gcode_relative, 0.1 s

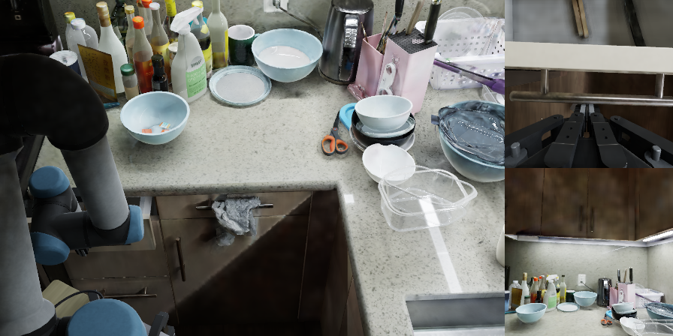R 252 339 -84, 11 6 -99, 50 -87 0, 1. Camera -271 -400 1013, 63 32 -71, 45 -89 0

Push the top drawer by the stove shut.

G91 G1 X11.9 Y7.0 Z-0.9 A1.0 B-1.9 C0.0 S0.1
